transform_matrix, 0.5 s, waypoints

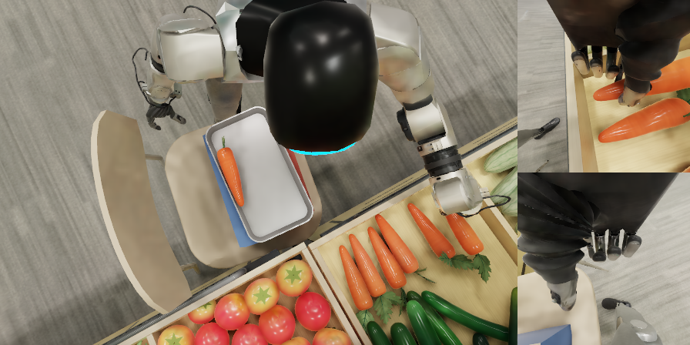R -47 -275 145, 30 55 -78, -1 82 57, 72, tips -17 -65 142, -16 -158 135, 5 -90 98, 16 -93 90, 31 -98 80. L 251 346 287, 28 -38 -88, -21 87 -44, 20, tips -12 91 135, -14 125 132, -3 95 93, 11 100 86, 25 101 78. Camera 230 -67 1159, -11 1 -99, 10 100 0
right matrix: -0.955 -0.012 0.296 -0.047 0.158 0.823 0.546 -0.275 -0.250 0.568 -0.784 0.145; gripper: 0.072; thumb: -0.017 -0.065 0.142; index: -0.016 -0.158 0.135; middle: 0.005 -0.090 0.098; ring: 0.016 -0.093 0.090; little: 0.031 -0.098 0.080
left matrix: -0.936 -0.211 0.282 0.251 -0.311 0.871 -0.380 0.346 -0.165 -0.444 -0.881 0.287; gripper: 0.020; thumb: -0.012 0.091 0.135; index: -0.014 0.125 0.132; middle: -0.003 0.095 0.093; ring: 0.011 0.100 0.086; little: 0.025 0.101 0.078

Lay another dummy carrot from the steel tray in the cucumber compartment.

right matrix: -0.955 -0.012 0.296 -0.047 0.159 0.823 0.545 -0.275 -0.251 0.568 -0.784 0.146
left matrix: -0.926 -0.246 0.288 0.248 -0.347 0.855 -0.385 0.358 -0.152 -0.456 -0.877 0.255; gripper: 0.004
